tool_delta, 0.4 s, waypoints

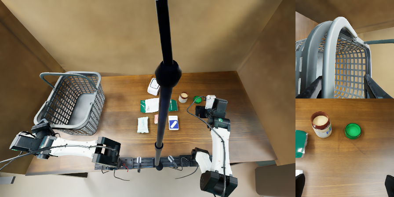R 342 771 405, 7 72 69, 100 -5 -5, 102. L -553 678 271, -49 39 78, 1 -89 46, 45. Camera 993, -2 85 53, 100 2 0

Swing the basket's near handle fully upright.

R500500500500500500501 L503515497503502501499
